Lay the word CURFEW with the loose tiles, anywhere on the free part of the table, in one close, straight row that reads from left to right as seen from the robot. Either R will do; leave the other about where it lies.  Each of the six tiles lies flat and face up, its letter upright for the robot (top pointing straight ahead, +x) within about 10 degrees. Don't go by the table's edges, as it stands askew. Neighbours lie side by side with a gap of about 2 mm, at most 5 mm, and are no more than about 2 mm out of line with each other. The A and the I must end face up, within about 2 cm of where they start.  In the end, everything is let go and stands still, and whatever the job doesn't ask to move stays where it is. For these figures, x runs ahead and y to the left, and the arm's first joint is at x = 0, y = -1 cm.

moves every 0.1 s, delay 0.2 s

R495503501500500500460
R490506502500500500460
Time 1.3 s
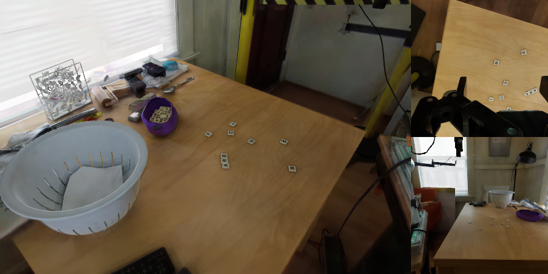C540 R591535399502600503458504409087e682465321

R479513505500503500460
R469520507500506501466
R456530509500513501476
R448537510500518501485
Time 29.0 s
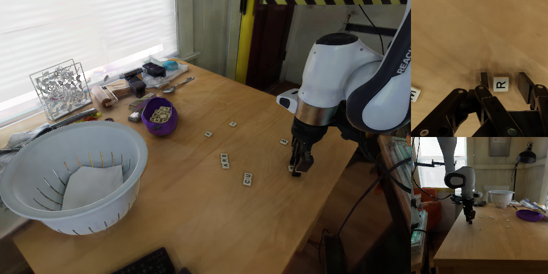C540 R563630373500600500486500401042e609466354

hold
hold
R501500500500500500465
R501500500500500500465
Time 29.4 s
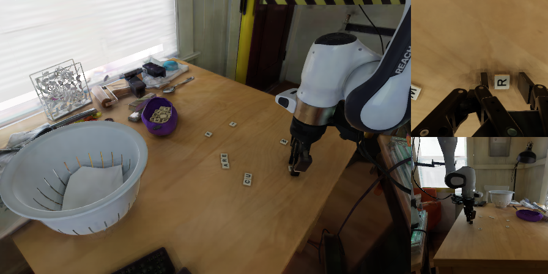C540 R563630374500600500486500401042e609466354

R501500500500500500467
R501500499499500500477
R501496498499499500486
R501492498499499500489
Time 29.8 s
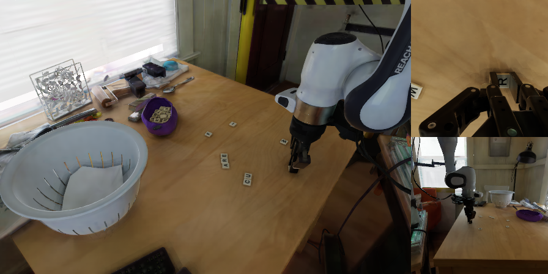C540 R563630374500600501486501401017e609466354

R496484499500491500489
R492476500500482500489
R480469502500466500490
R470465504500453500490
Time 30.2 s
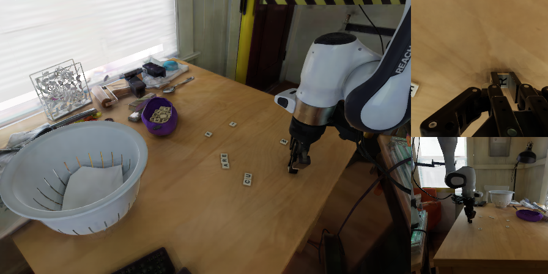C540 R561629373500600500491500400017e610466353

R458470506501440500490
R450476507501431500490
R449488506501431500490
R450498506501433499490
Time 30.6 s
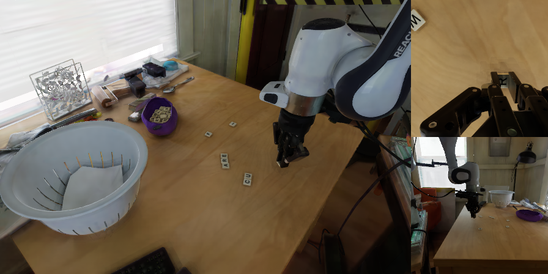C540 R549622373498600500542501409017e612464353

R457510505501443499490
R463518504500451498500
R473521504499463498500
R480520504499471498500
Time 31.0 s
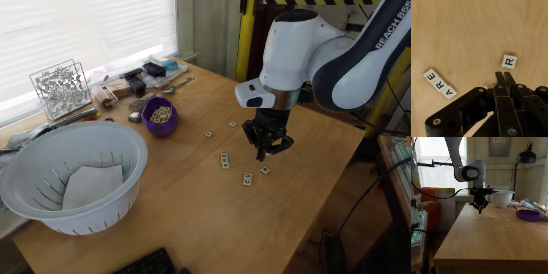C540 R536621373497600502586504449006e609467356

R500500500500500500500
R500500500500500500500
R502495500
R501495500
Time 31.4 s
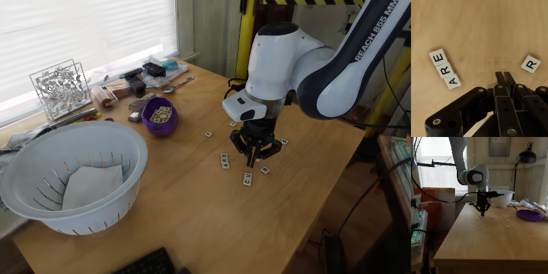C540 R533626373498600501592502461006e604471360

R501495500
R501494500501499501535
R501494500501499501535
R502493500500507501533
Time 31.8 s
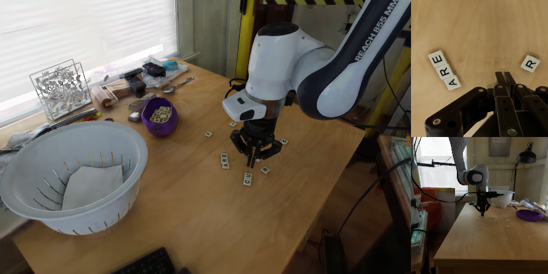C540 R533626373498600501592502461008e604471360

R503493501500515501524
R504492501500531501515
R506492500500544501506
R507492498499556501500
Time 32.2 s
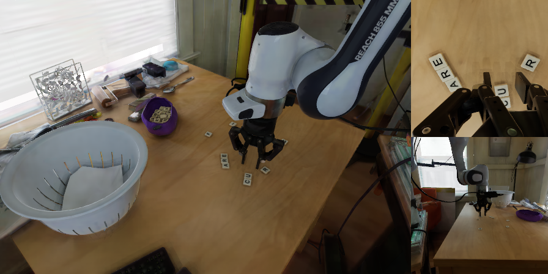C540 R533625374498600502587502451042e604471359

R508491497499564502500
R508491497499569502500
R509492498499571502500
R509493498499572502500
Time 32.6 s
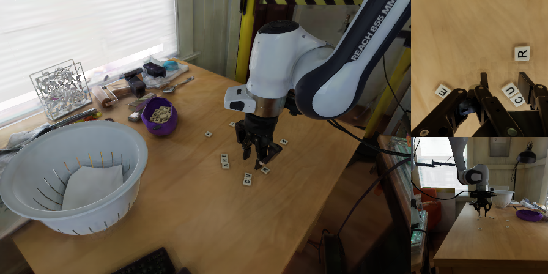C540 R534625374499600502552502415042e604470356

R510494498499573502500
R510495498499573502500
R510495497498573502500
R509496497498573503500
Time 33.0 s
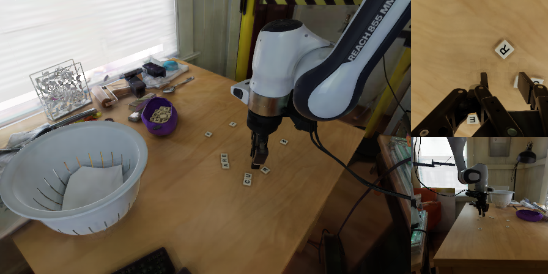C540 R536624374500600502473502404042e603469351

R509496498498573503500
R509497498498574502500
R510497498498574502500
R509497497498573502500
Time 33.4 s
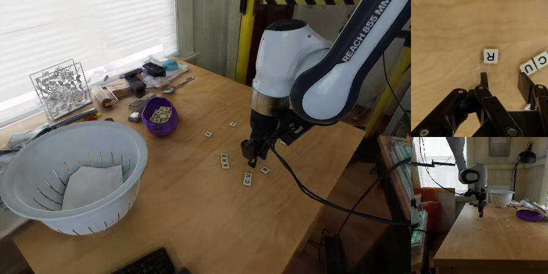C540 R538624375499600501415500447042e602468347

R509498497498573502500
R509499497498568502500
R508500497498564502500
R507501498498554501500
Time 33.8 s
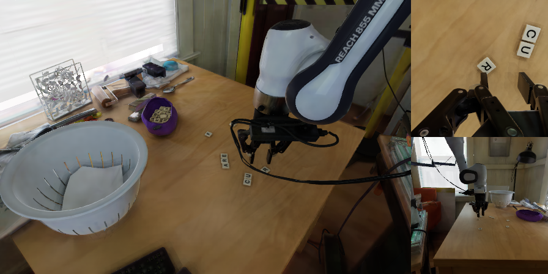C540 R539624375499600501401499517042e602468343

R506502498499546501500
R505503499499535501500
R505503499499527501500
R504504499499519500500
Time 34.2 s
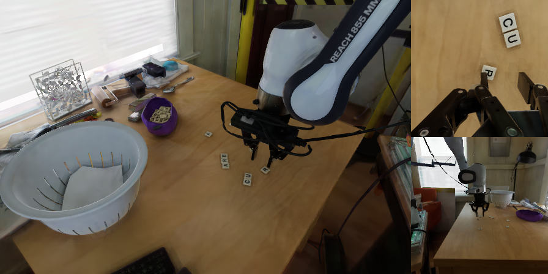C540 R540624374498600500418498558042e601468341

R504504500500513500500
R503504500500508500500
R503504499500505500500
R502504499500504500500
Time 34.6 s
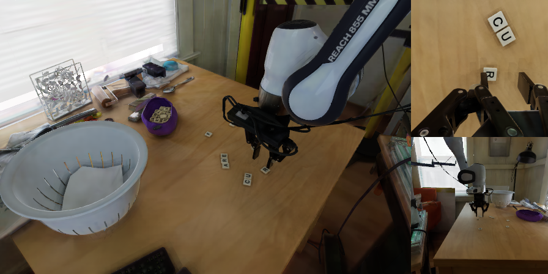C540 R541624374498600500430498572042e601468340

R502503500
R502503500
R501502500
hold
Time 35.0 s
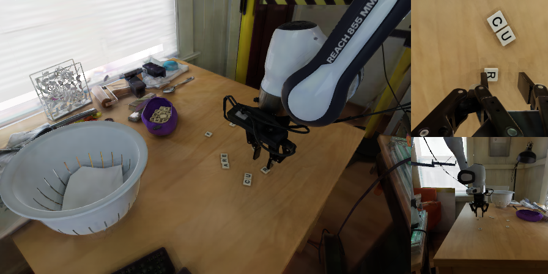C540 R541625374498600500433498574042e601468339

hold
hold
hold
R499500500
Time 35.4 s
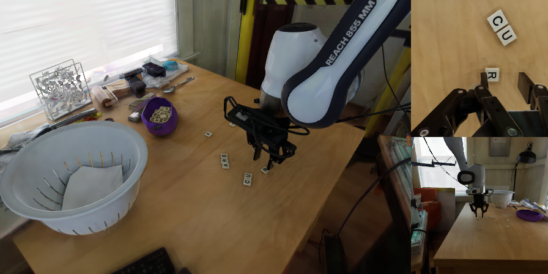C540 R541626374498600500433498574042e600469339

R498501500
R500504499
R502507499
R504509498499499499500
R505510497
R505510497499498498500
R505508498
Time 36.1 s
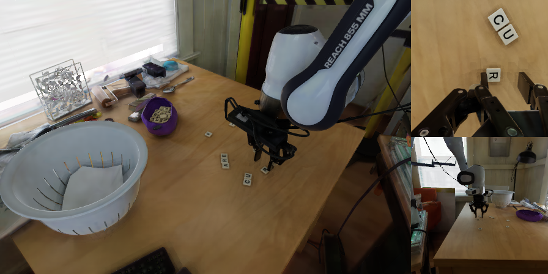C540 R542627374498600500434498575042e600469339

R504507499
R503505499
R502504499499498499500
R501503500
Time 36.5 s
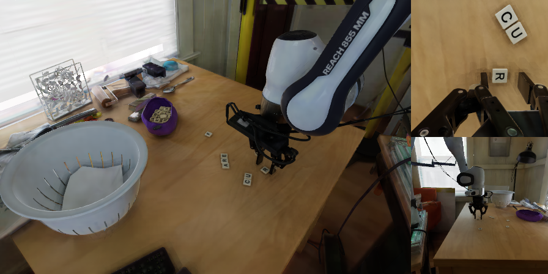C540 R544629373500600500434500575042e598470339

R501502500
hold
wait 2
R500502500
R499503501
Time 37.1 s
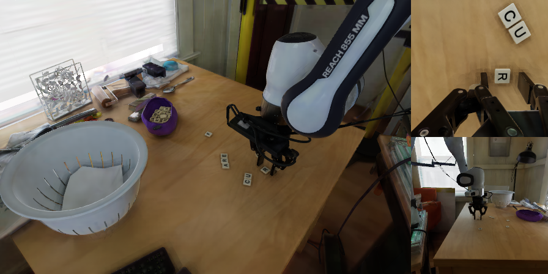C540 R544630373500600500434500575042e598471339

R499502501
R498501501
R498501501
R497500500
